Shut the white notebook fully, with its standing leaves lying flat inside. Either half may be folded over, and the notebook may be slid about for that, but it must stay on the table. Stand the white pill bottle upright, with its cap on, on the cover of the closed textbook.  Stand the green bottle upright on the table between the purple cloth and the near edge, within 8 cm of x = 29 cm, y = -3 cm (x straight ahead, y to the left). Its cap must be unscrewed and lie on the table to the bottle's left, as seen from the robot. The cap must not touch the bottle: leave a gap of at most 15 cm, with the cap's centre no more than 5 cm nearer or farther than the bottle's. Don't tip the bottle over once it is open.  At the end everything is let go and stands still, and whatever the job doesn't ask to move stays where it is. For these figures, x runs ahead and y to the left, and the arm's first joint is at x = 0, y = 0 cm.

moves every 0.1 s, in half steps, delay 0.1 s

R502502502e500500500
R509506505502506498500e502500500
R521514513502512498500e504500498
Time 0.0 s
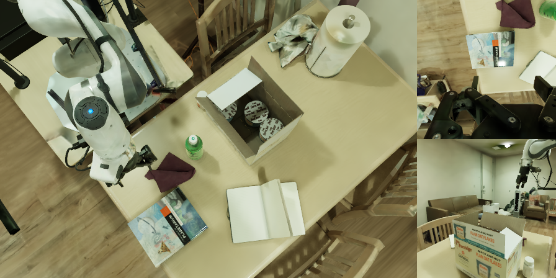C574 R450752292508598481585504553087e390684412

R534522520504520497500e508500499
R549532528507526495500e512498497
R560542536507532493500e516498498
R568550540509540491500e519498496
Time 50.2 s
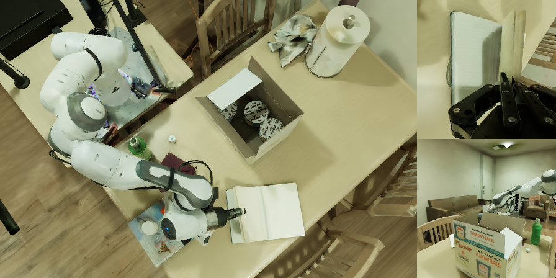C574 R536835277573565522563424514004e407739326

R507500491
R502482498500498500495
R498462504500494500495
R493432511500488500495
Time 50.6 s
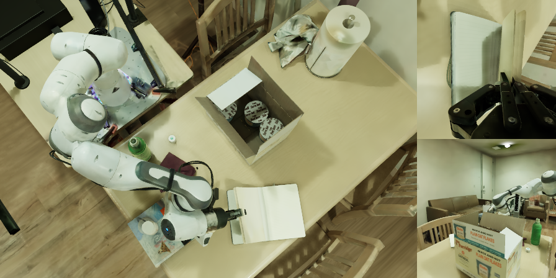C574 R537835276574564522562423514004e406739326

R486402518500482500495
R477376523500478502495
R471364527500476504495
R466366528497478506495
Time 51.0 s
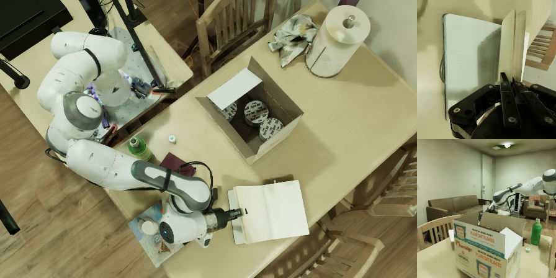C574 R536824276574562526559421517004e404736327

R466374528499480506495
R466390528499482508495
R468404528501486508495
R473418527503488508495
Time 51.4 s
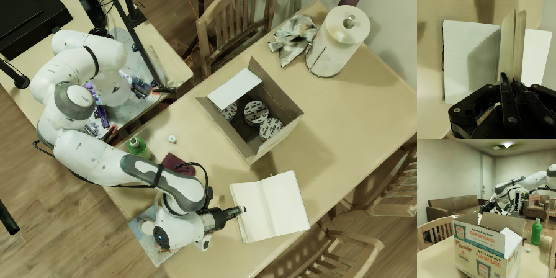C574 R533809277572562530558422523004e401729330

R477426525503490508495
R481442526503492506495
R485456522505494507495
R487466523505496507495
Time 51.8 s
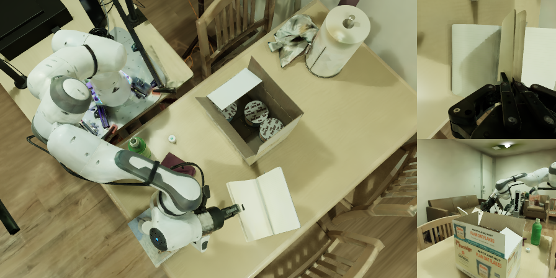C574 R531803277571563532557422526004e400725332

R489472523505496507495
R491472521505496507495
R491472521505496507495
R492474517503498506495
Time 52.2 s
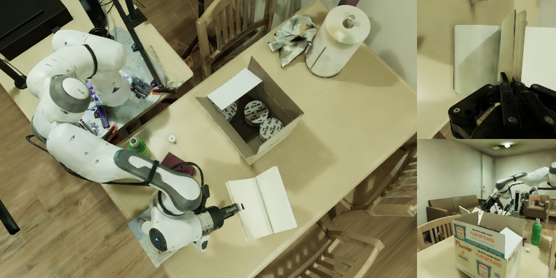C574 R531802279570563533558422525004e400724333

R493478509
R495488505
R496498503
R498506504
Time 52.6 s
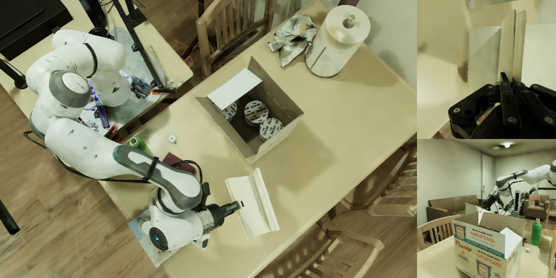C574 R530798280569564534559423525004e400722334

R498510502
R498510502
R500506500
R502504498
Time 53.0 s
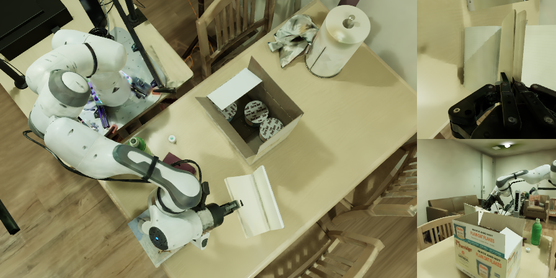C574 R529799280568564534560424525004e400721334

R504502497
R504502497
R504502497
R504502497
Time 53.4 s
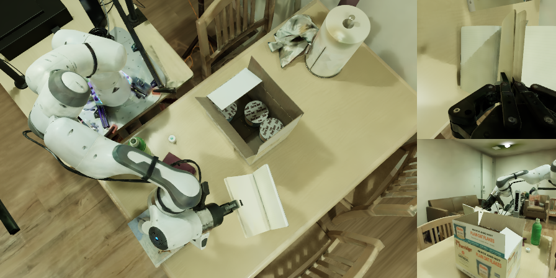C574 R529799280568564535560424525004e400721334

R504502497
R504500497
R504502497
R504502498
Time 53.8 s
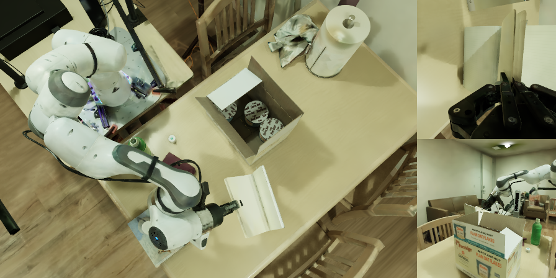C574 R529799280568564534560424525004e400721334

R504502498
hold
hold
hold
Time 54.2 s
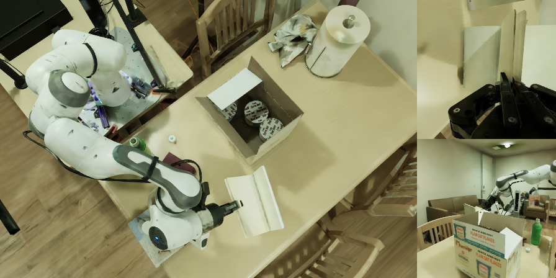C574 R530800280569564534559423525004e400722334

hold
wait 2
R489506495
R479514491
R460518485
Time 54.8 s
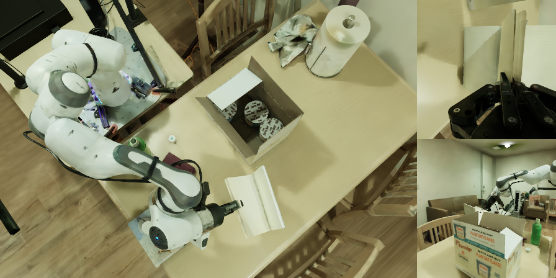C574 R530800280569564534559423525004e399722334

R442520481
R430520479
R425518485
R438516495
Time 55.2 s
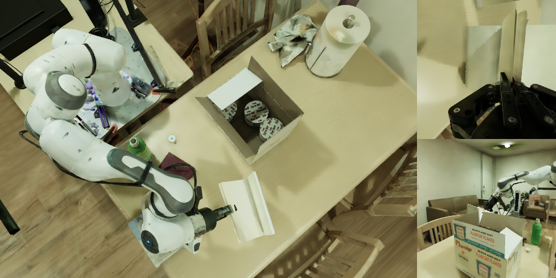C574 R522802275570564532559423525004e396722334

R445518501
R455518507
R459518509
R463518510
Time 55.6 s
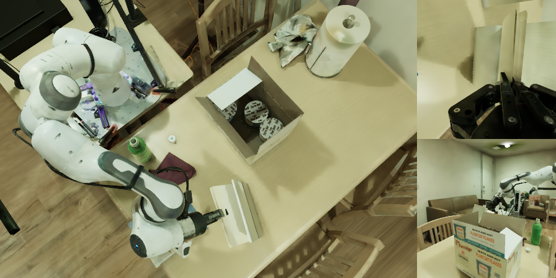C574 R517804273570564532559423525004e393722334

R470516513504496502495
R472516513504496502495
R472516513504496502495
R468516512504494502495
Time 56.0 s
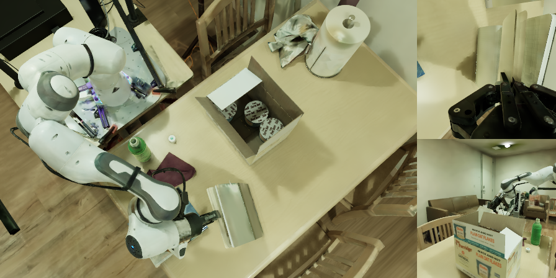C574 R514805272571563532558423525004e391723334

R466518512504494502495
R468516512503494504495
R474514513503494504495
R478512515503496504495
